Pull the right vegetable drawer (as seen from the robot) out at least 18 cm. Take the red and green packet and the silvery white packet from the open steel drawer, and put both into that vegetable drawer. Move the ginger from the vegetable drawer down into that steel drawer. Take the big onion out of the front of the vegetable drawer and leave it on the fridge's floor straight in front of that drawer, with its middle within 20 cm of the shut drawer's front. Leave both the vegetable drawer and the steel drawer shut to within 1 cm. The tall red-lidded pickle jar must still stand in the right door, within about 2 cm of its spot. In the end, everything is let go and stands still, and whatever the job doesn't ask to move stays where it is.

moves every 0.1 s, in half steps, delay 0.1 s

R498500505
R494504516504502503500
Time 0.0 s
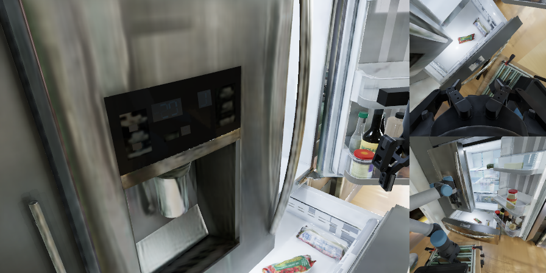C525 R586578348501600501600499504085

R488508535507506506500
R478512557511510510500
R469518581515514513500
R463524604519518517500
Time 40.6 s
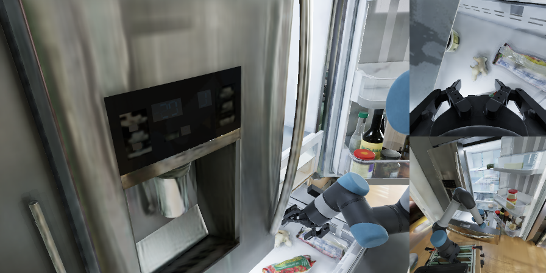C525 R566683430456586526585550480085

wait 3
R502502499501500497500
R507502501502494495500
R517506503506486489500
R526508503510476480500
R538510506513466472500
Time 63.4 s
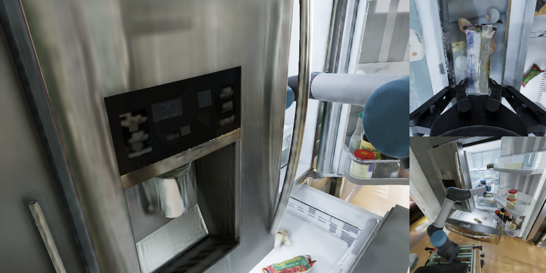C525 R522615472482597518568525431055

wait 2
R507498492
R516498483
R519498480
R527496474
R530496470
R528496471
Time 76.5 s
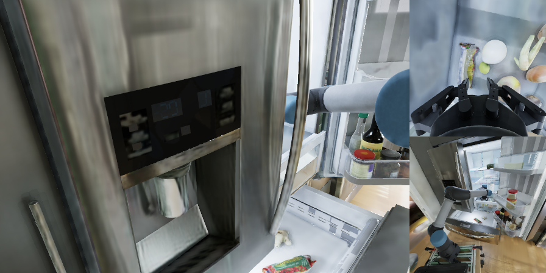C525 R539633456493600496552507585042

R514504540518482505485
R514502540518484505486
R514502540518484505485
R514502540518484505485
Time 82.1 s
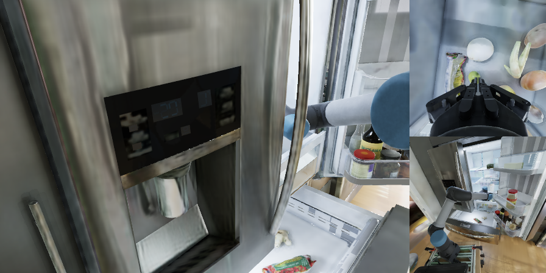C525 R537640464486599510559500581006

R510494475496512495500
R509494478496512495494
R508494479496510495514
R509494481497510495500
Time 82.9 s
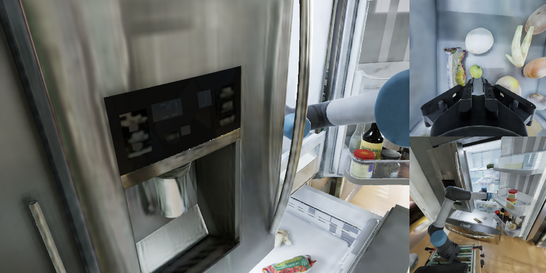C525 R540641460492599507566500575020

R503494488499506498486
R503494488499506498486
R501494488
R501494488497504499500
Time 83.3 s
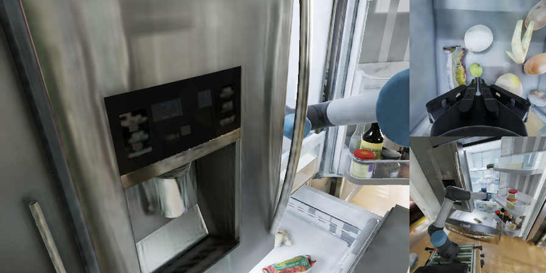C525 R541641459493600507568500573006

R502494490
R502494490497504499494
R502494490499504498514
R504492489
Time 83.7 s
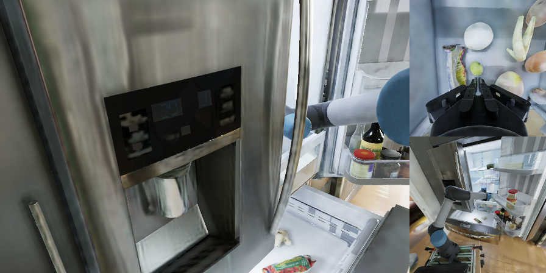C525 R541641458493600506569500572006

R504492489499504498500
R504492489499504498500
R502494490499506498491
R502494490499504498486
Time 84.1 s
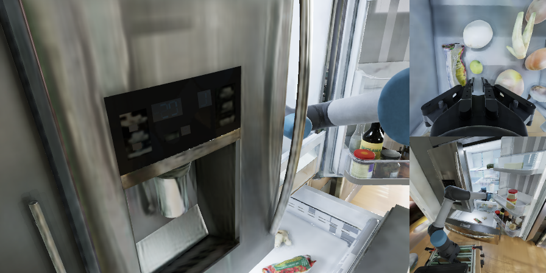C525 R542641458494600506571500571020

R500494491499504498486
R498492492499502498487
R497492495
R497492495
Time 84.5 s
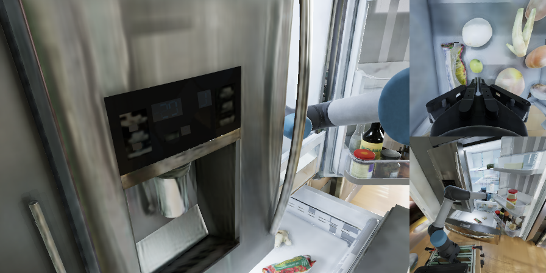C525 R543641457495600505572500570006

R496492497
R496492497
R497492499
R498494501
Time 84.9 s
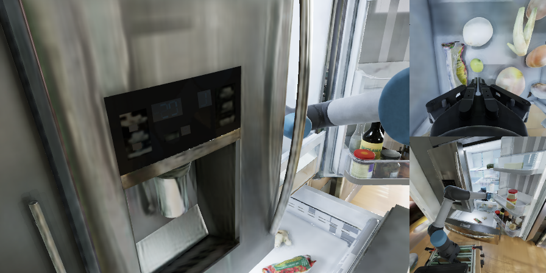C525 R542641456496600505572500570006

hold
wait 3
R500512500
R500522500
R500532500
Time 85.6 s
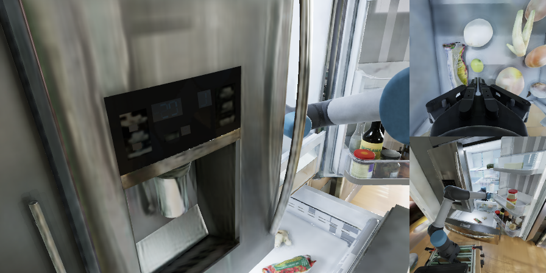C525 R542640456496600505572500570006

R499542498
R499548498
R498552496
R498554496
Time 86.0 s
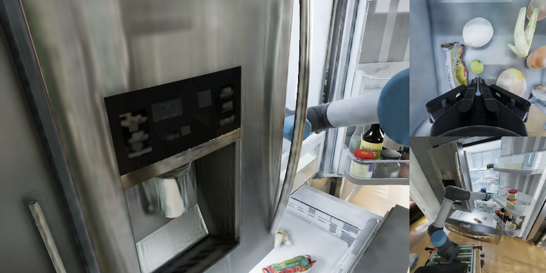C525 R542643457495600506572499570006

R498554496
R496546500
R493540503
R491530509
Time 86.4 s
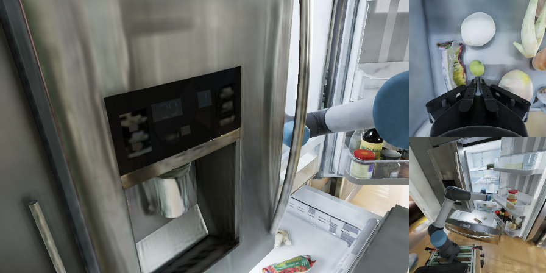C525 R541647457495600506572499570006

R486522513
R486516518
R484514518
R484512518
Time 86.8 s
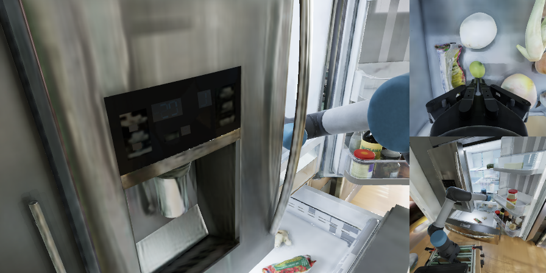C525 R540649459495600506572499570006

R484512518
R484512518
R485512520
R485512520
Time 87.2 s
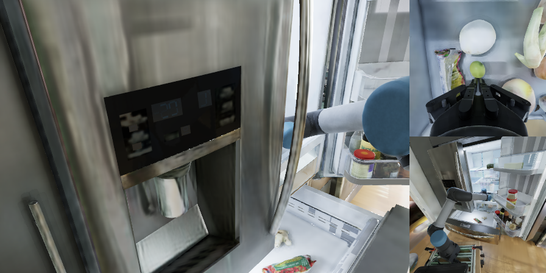C525 R538649461495600506572499570006

R485512520
R484512518
R484512518
R491504509
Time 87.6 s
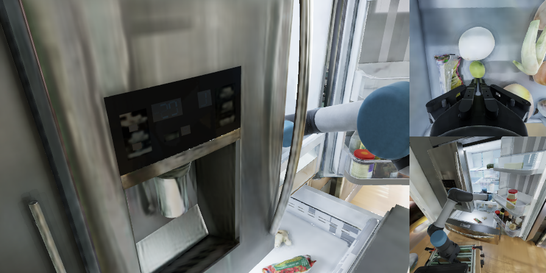C525 R536649464495600506572499570006

R497494499
R502486490
R507480486
R506472484
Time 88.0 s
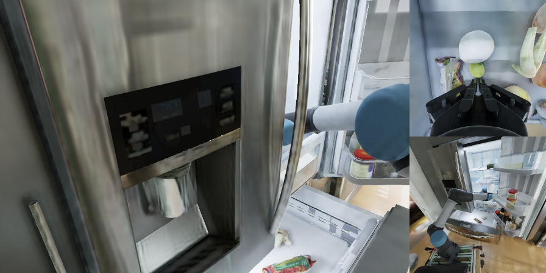C525 R536648465495600506572499570006

R506468484
R504464485500500500521
R504464485500500500521
R502462486500500500540
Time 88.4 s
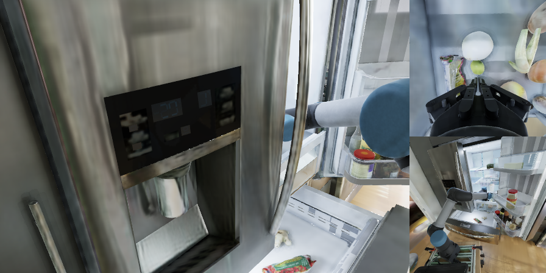C525 R536644463495600506572499570006

R502462486498500501540
R500462487498500501540
R500462487498500501540
R500462487498500501540
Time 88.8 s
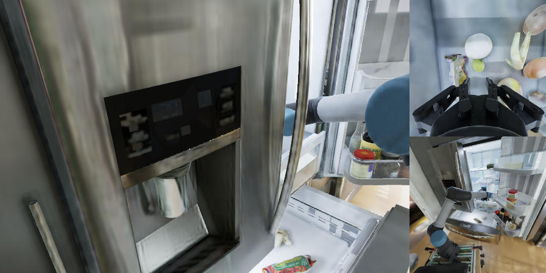C525 R536639462495600506572500570044

R499460487500500500538
R499470489500500500525
R498480492500500500518
R500490496
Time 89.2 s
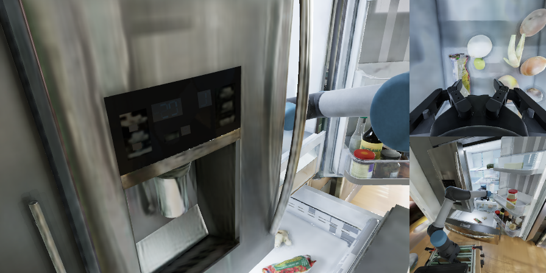C525 R536634461495600506572500570083

R500496496
hold
hold
hold
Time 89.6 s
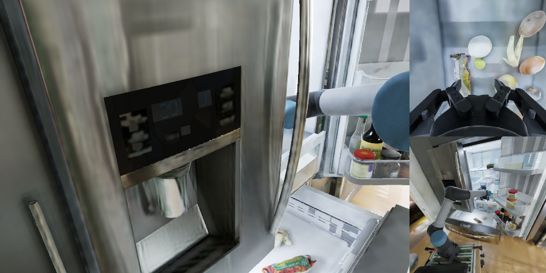C525 R536633460495600506572500570085

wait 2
R509480491
R532426469500496500500
R562356435501490502500
R593294397502486504500
R583322408502488504500
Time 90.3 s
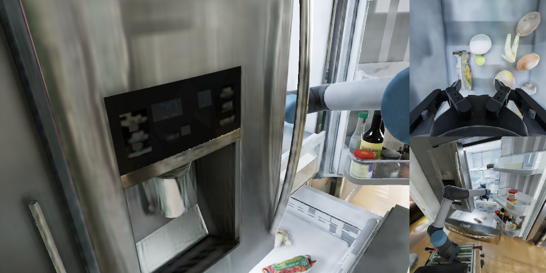C525 R539625457495600505571500571085

R596310384502486504500
R594324376504486503500
R583352386504488503500
R561396414504490503500
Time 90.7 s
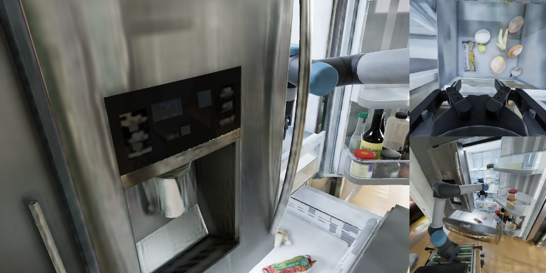C525 R550602443493600506567500575085

R539436446501494502500
R522468472
R512486488
R505494496
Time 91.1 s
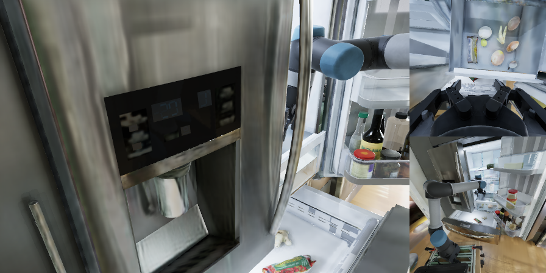C525 R556592435492599507564500577085

R504498500
hold
hold
hold
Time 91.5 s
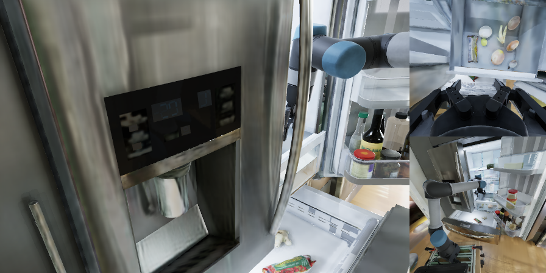C525 R556591434492599506564500577085

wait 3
R501506497501498502500
R507524488501490502500
R519548474502476504500
R529574453501462506500
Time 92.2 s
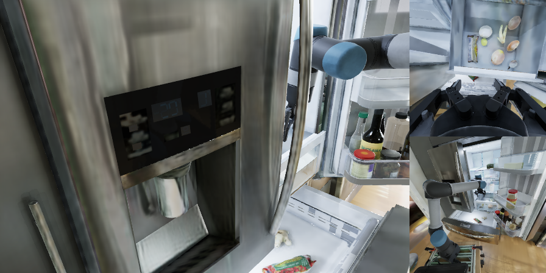C525 R557593434491599506563501578085

R541598432502448510500
R549618413503438512500
R556630394506430513500
R558634380509428514500
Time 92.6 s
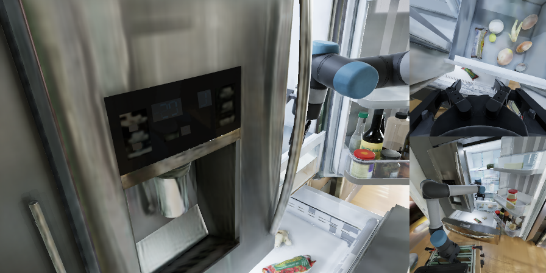C525 R561603427487599505547502588085

R557628372510428513500
R550616372510434513500
R541598386510442511500
R531572410509456509500
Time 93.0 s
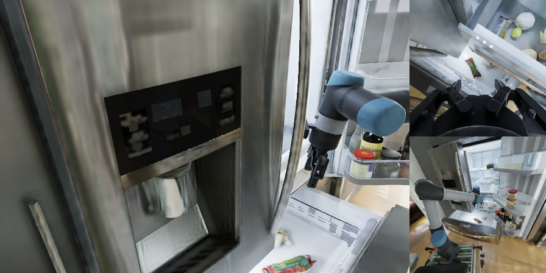C525 R567617415481598503522501598085

R520546440505472506500
R512526464504484505500
R505514482501492502500
R503506492
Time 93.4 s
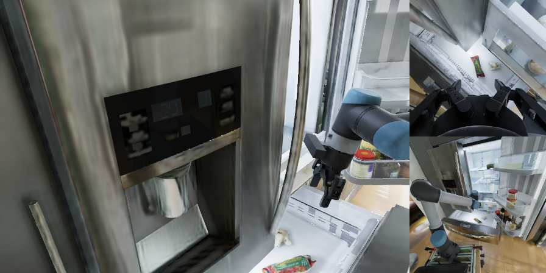C525 R571626404477597503504498600085

R500502496
hold
hold
R497516504500498500500
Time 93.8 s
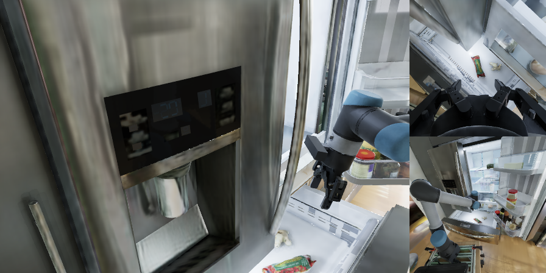C525 R571626404477597502503498600085

R488556517500492500500
R474614530500484500500
R462682538497474499500
R453742536497466499500
R460704528497472499500
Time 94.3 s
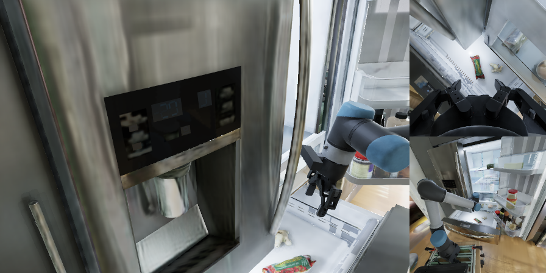C525 R569638406477597501498499600085

R458726515497468499500
R462732500497468499500
R465728488497470499500
R473694484497474499500
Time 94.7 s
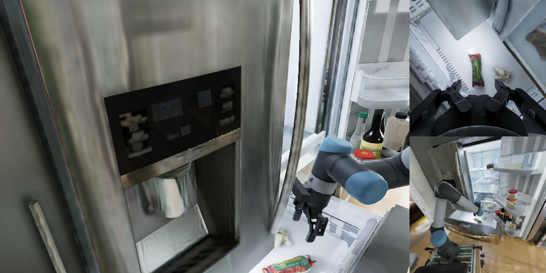C525 R564665408478597496484500599085

R480638485498482501500
R487584491498490501500
R491546495
R496522500
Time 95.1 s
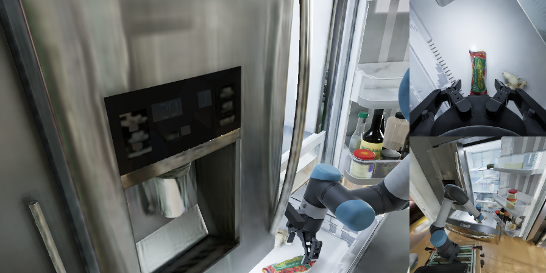C525 R562683406478597493476501597085

R496512502
R497506504
R497504504
hold
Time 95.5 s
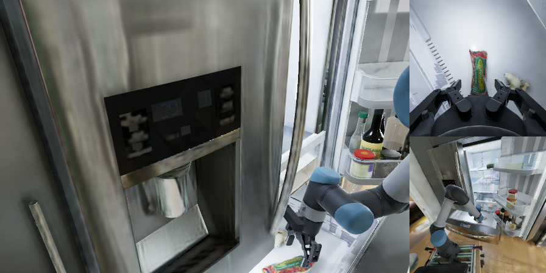C525 R561686406478597493476502597085

hold
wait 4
R495506498503500496500
R490514498505500496500
R488522499506500495500
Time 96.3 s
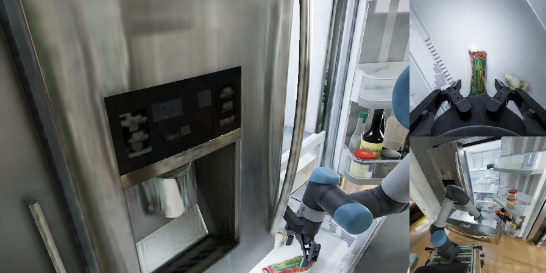C525 R561686406478597493475501597085

R488530499505500496500
R490534498
R493536499
R495530498
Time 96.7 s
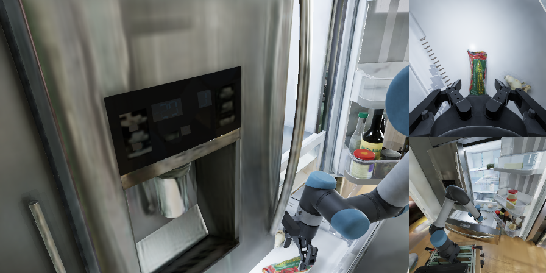C525 R559689406480598495475500597085

R495528498
R496526500
R496524500
R496524500
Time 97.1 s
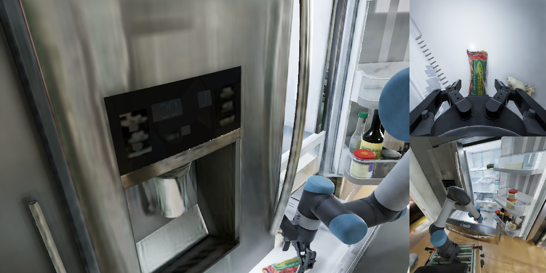C525 R559692406480598495475500597085

R496522500
R497522499
R497520499
R497516499
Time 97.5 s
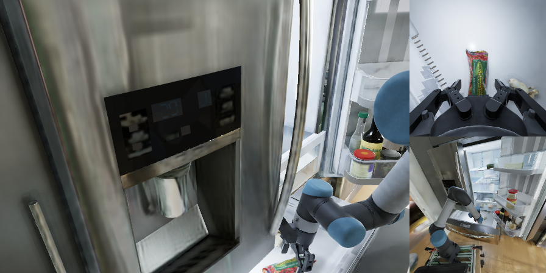C525 R558695406480598495475500597085

R497514499
R497514499
R500514500
R500512500
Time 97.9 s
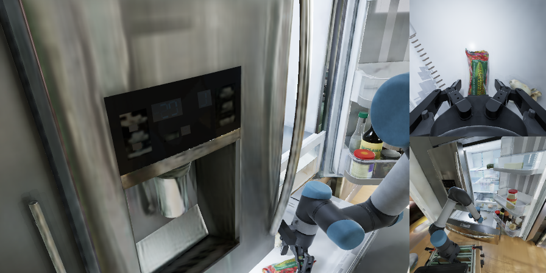C525 R558697406480598495475500597085

R500512500
R500510500
R500510500
R500510500
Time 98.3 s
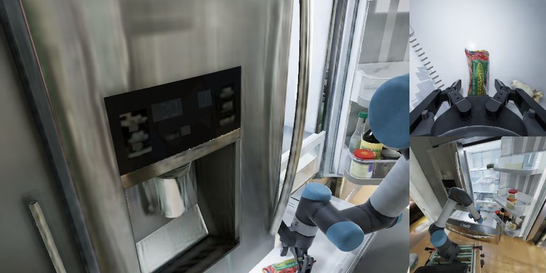C525 R557698406480598495475500597085

R500510500
R497510499
R497510499
R497510499
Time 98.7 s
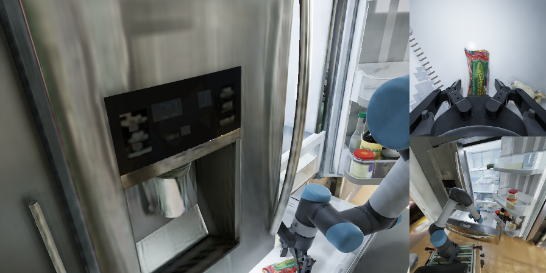C525 R557699406480598495475500597085

R500510500
R500508500
R500504500499500498460
R500502500499500498460
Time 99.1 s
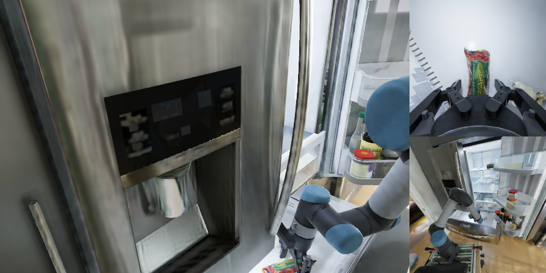C525 R557700406480598495475500597085

R500500500499500498460
hold
R502500499500500500460
R502498499500500500460
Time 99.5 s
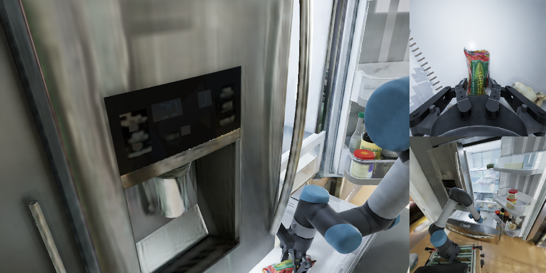C525 R557700406481598495475500597051

R502498499500500500460
R502498499500500500460
R502498499500500500460
R502498499500500500460
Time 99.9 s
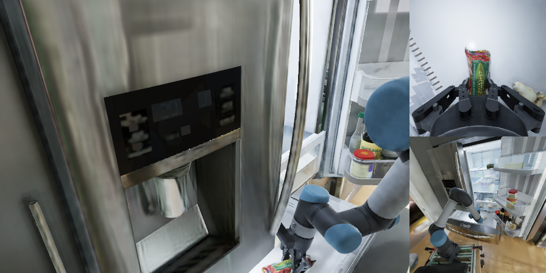C525 R557700406481598495475500597043

R509478500500500500460
R529426502
R556362498
R580308487
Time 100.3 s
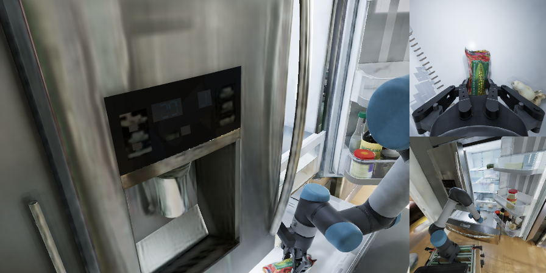C525 R558697406481598495475500597043

R590288475
R581314471498502501490
R561368474
R540418481
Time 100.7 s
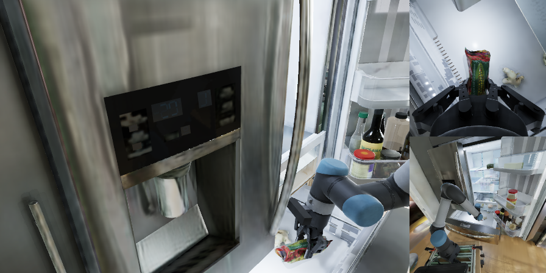C525 R567675404481598495475500597043

R521456488
R510478493
R505488496
R503492496
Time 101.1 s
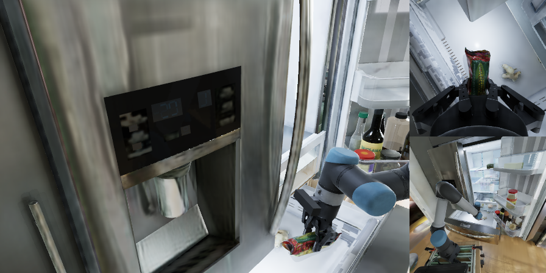C525 R571668403481598494476501597043

R502494499
hold
hold
hold
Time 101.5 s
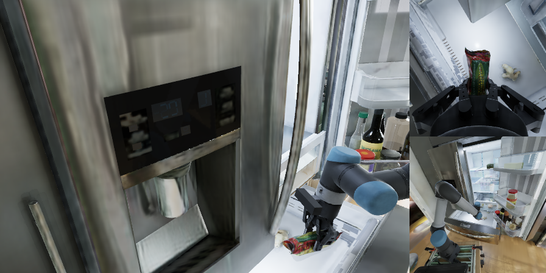C525 R571667402480598494476501597042

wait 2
R498490505
R491456518500508500490
R482402533498516501490
R472338544496526502490
R465276547495534503490
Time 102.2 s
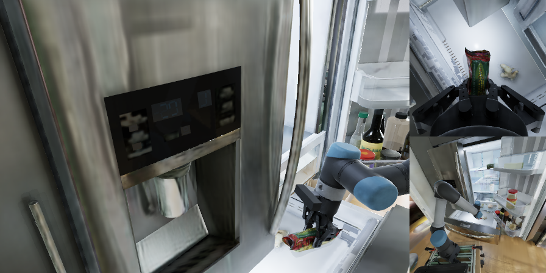C525 R571664403480598494478501597042

R461228538493540503490
R468276526495532504490
R472262507495532504490
R477266489495532504490
